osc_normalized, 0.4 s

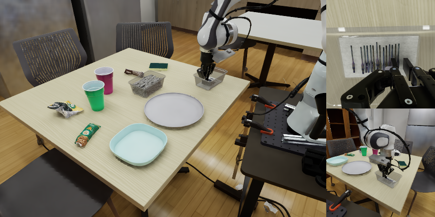R 453 -244 25, 0 0 -100, 33 94 0, 16. Camera 215 790 583, 35 -74 -58, -91 -42 -1

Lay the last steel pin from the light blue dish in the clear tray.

[0.006, 0.000, 0.318, 0.000, 0.000, 0.000, 0.64]
